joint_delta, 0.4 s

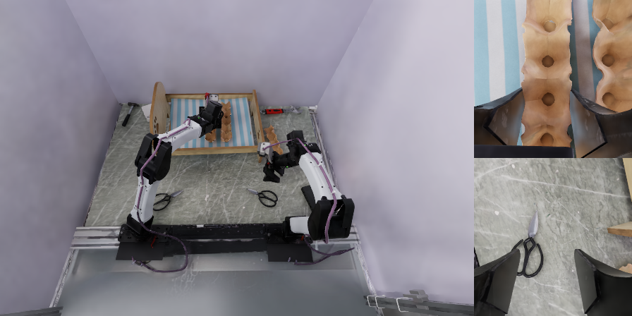R joints 5 74 60 -62 -42 -69, 231 -194 149, 11 69 -72, 98 -18 -2, 66. L joints -32 126 101 -16 -27 -20, 526 56 112, 82 1 -58, 1 -100 0, 51. Camera -193 -20 974, 51 -5 -86, 0 -100 6

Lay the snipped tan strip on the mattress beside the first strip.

R500500500500500500499 L499501507488496498497
